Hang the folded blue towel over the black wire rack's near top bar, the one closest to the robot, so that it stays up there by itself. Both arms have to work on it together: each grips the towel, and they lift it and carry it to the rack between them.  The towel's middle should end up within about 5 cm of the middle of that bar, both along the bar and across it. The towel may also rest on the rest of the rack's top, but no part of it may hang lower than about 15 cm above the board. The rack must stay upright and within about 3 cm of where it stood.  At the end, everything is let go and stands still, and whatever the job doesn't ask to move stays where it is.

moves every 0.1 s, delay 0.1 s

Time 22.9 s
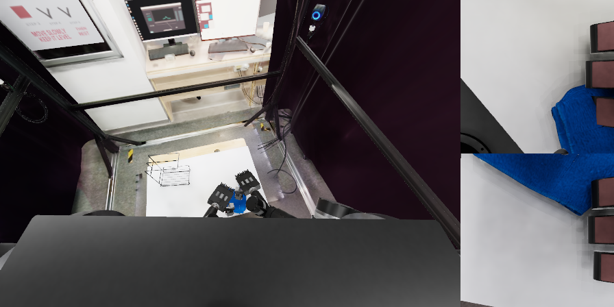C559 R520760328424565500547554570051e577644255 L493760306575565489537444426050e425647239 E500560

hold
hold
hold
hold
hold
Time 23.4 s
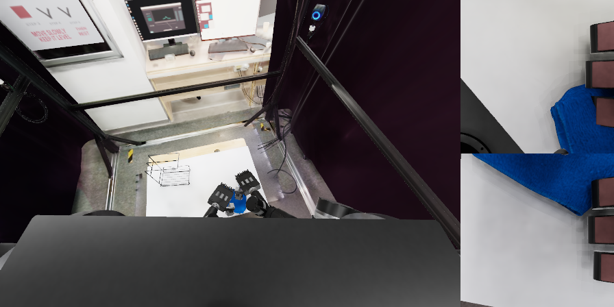C559 R520760328424565500547554570051e577644255 L493760306575565488537444426050e425647240 E500560

R500502500 L500502500
R500503500 L500503500500499500500
R503501499 L497502505
R506501496 L495501511
R507503494 L494500512
R505502494 L494500512
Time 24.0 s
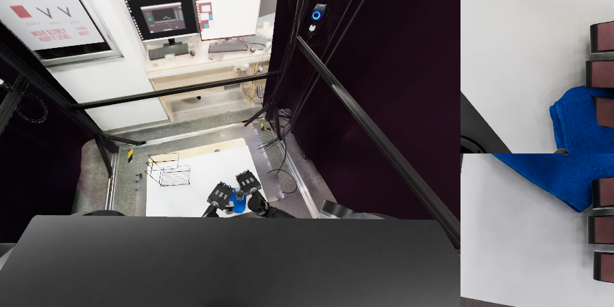C559 R521760328425566500547554570051e580645253 L492760308575565489537444426050e425647241 E500560

R505502493 L495501512
R504502493 L496500512
R503502492 L497500513
R502502491 L497501514
R501502491 L497500514
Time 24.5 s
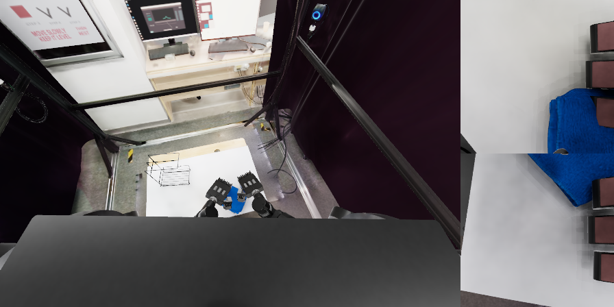C559 R524760325425566500547554570051e584648249 L489760315576565489537444426050e424647246 E500560

R500502491 L498500514
R500502491 L499500514
R499502491 L500499514
R498502490 L501500513
R497502490 L501500514
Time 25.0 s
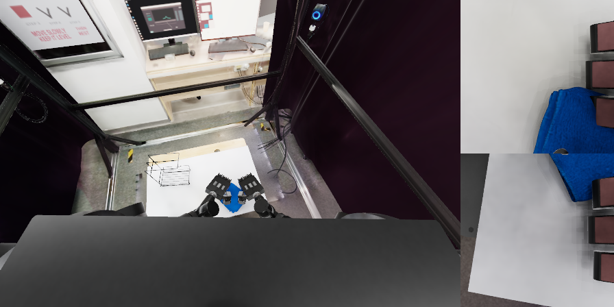C559 R524760321425566500547554570051e586649245 L489760322576564489538443427050e427645252 E500560

R497502491 L502499515
R496502491 L503499515
R495503490 L503500513e493508510
R494502490 L503500513e492508510
R493502490 L504501513
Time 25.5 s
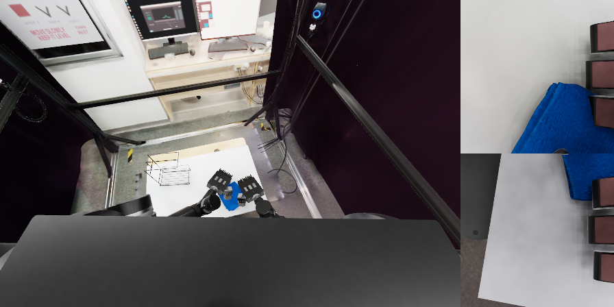C560 R522757317425566501548553570051e585649238 L489757328575565488537444426050e428641257 E500560

R492503490 L506501513
R492503491 L505501512
R493496493 L503494507
R495489495 L501487502e476515487
R495492501 L496491503e479511492
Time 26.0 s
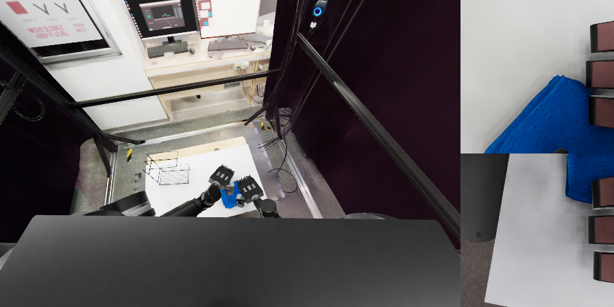C559 R521747316425567500547553571051e585644233 L492748334574566488537445425050e429636260 E500560

R493497507 L498496504499497497500
R493497509e500500512 L499497504
R493497509e501500512 L499498504
R494498510 L499498504
R494499507 L499497504
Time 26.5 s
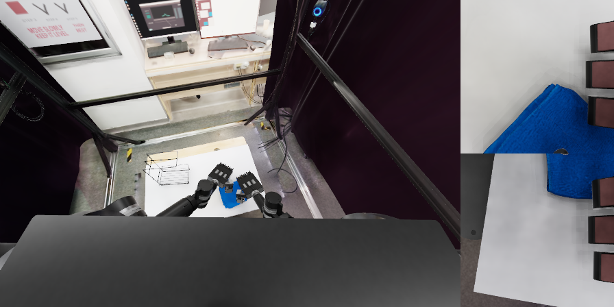C559 R521745322425566500547553570051e584643235 L490745336576565489538444426050e423639258 E500560

R493498507 L500497504
R493498509 L500498505
R493498510 L499497505
R493497510 L499497505
R493497509 L499498504
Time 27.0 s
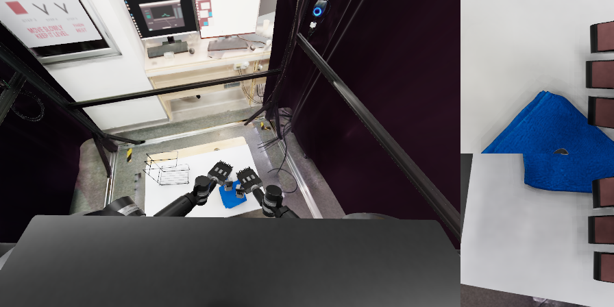C559 R520743328425566500547553570051e581642240 L490743339575565489538444426050e423638259 E500560

R493498507 L499497504
R493498507 L499497504
R493498509e501499513 L499498504
R493498509e502499514 L499498505e495501504
R495498509 L499497504e495501503
